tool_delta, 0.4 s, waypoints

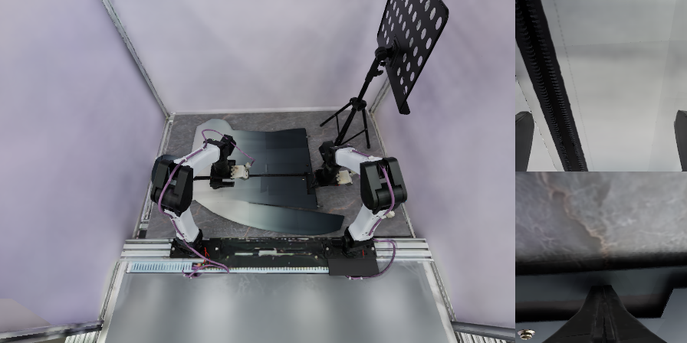R 224 923 443, -7 99 -7, 3 -7 -100, 0. L -213 889 470, -5 100 0, -1 0 -100, 74. Camera 944, -3 87 50, 100 3 0

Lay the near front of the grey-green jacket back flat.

R502502499499502499500 L533497462500519502501
